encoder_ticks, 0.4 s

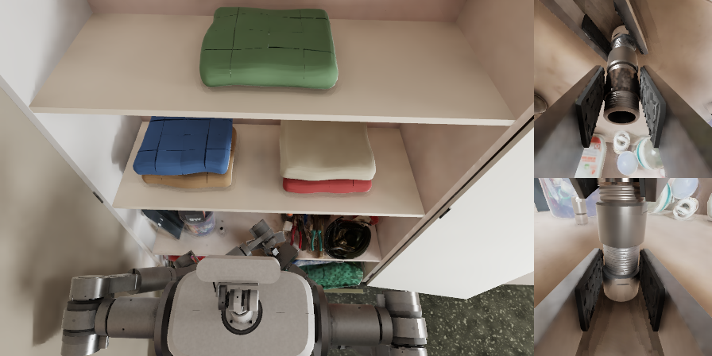R joints 103 -97 -96 -33 118 47 -143, 456 -24 18, 64 75 -17, 76 -65 0, 26. L joints -112 -116 -46 61 24 -85 -69, 453 -26 78, 40 13 -91, -33 94 -1, 25. Camera -130 -50 1470, 57 1 -82, 3 -100 1
3217,945,960,1675,3389,2578,420,26,770,732,1525,2747,2326,1079,1267,25

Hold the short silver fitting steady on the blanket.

3218,945,959,1675,3389,2578,419,11,771,733,1525,2745,2326,1081,1266,58
